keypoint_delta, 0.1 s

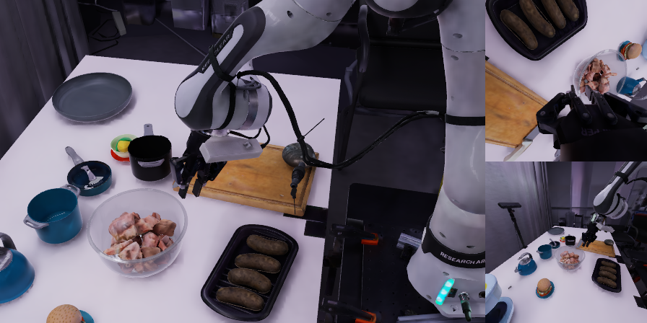R -120 832 847, -29 94 -19, -79 -35 -51, 32. Camera 970, 0 66 75, 100 0 0

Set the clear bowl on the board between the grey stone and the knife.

R482531501498501498499500498
